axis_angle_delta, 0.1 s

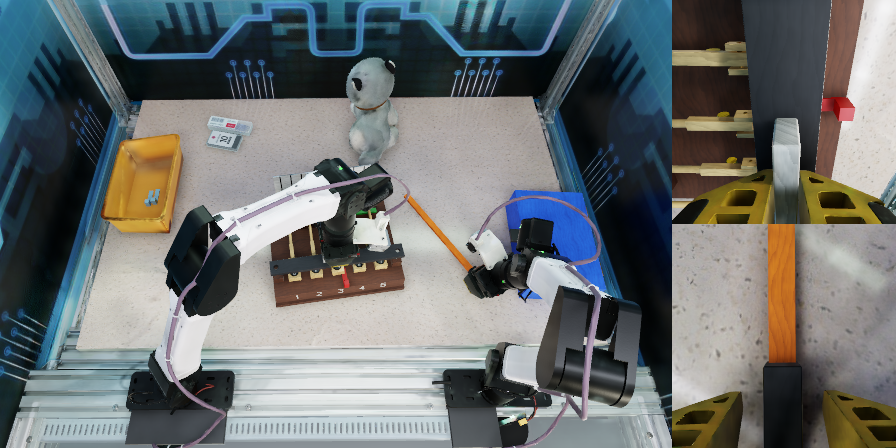R 235 -311 15, 36 24 -90, 54 -84 -1, 39. L 241 4 114, -2 3 -100, -99 -16 1, 10. Camera -173 7 956, 50 0 -87, -1 -100 0

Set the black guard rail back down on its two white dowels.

right position: 0.0 0.0 0.0; rotation: -0.94 0.07 -0.33 0.1; gripper: 4.0
left position: 0.1 0.0 -0.5; rotation: -0.87 -0.35 -0.36 1.3; gripper: 0.0
